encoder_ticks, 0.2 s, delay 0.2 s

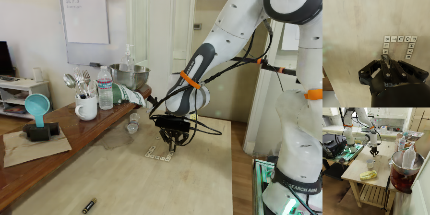R joints 29 12 -37 -147 19 156 59, 442 -82 20, 1 1 -100, 100 10 1, 17. Camera 209 639 517, 36 -86 -37, -92 -40 4
2382,2180,1623,377,2263,3821,2720,17

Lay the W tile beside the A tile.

2378,2192,1628,386,2271,3823,2710,7
